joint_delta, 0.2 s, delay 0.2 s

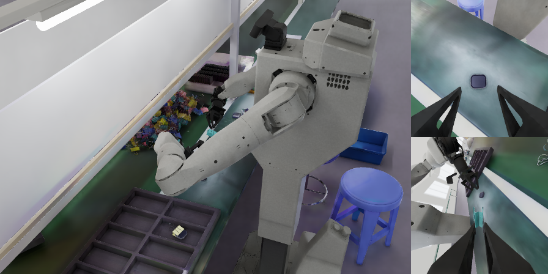R joints -27 -68 60 95 -72 -37 60, 420 -226 122, -16 92 -36, 51 -23 -83, 18. L joints 57 42 -90 -97 8 -8 72, 388 39 66, -50 -35 -79, -57 82 -1, 69. Camera -234 1477 1304, 31 -76 -56, -93 -38 0

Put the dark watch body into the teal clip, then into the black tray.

R486496520501492506497482 L498498499500499498499501
